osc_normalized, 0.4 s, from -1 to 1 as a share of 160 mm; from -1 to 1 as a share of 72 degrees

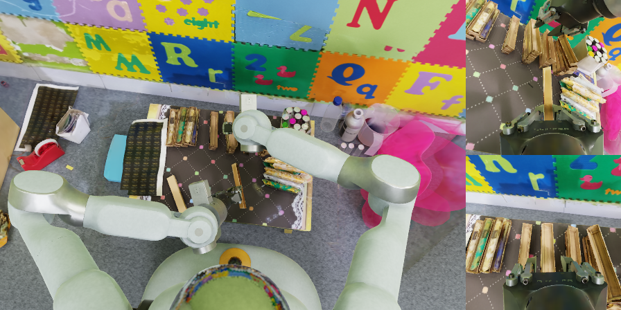R 608 32 99, 43 19 -88, 14 -98 -15, 42. L 404 5 113, 60 -30 -74, 12 -88 45, 15. Camera 27 1 1249, 39 2 -92, 7 -100 1

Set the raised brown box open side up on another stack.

[-0.631, -0.347, 0.073, 0.290, -0.053, 0.045, 0.15, 0.003, 0.000, 0.002, 0.000, 0.000, 0.000, 0.77]
